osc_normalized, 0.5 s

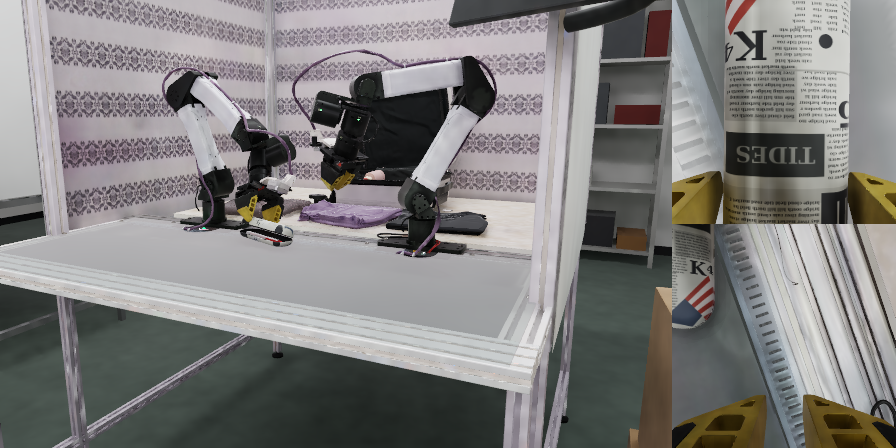R -60 -107 142, 16 40 -90, 94 -33 2, 16. L -97 86 47, -49 -28 -83, -86 29 42, 60. Camera -1213 -687 312, 88 44 -20, 45 -89 0

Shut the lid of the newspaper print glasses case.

[0.375, -0.046, -0.036, 0.096, -0.071, -0.238, 0.63, -0.020, 0.006, -0.026, -0.078, -0.258, -0.005, -0.17]
